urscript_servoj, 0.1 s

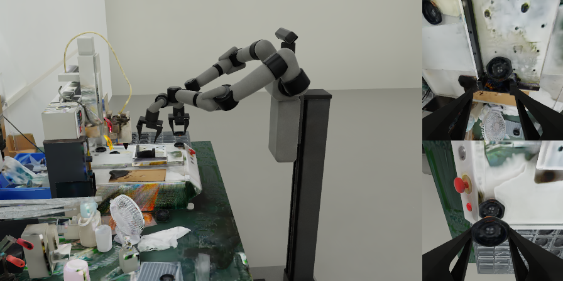R joints -51 64 -63 -104 -9 28 -65, 432 -286 216, 0 -1 -100, 100 1 0, 51. L joints -54 -6 -54 -63 -42 47 -76, 580 -65 266, 23 3 -97, -97 9 -23, 63. Camera 496 1797 933, -10 -93 -34, -99 11 0
servoj([-0.8963, 1.1181, -1.0913, -1.8201, -0.1516, 0.4952, -1.1365]) # right
rq_move(110) # right
servoj([-0.9402, -0.1089, -0.9473, -1.0979, -0.7400, 0.8235, -1.3351]) # left
rq_move(76) # left

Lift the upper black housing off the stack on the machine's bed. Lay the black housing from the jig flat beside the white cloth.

rq_move(139) # right
servoj([-0.8931, -0.2070, -0.8790, -1.0143, -0.7450, 0.9984, -1.2853]) # left
rq_move(74) # left
